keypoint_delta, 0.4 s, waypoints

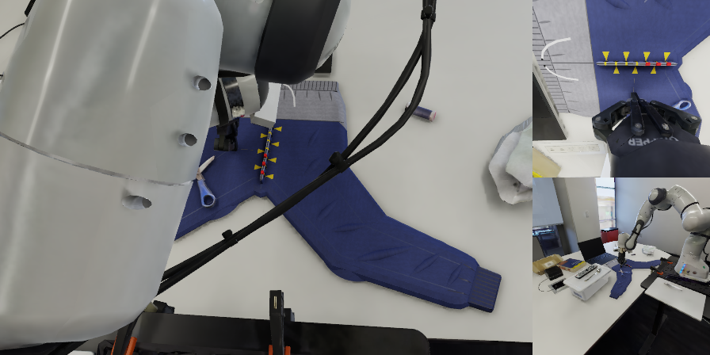R -175 819 584, -6 100 1, -15 0 -99, 1. Camera 850, -11 85 52, 99 13 0

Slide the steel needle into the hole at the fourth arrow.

R517499497499501496501501505
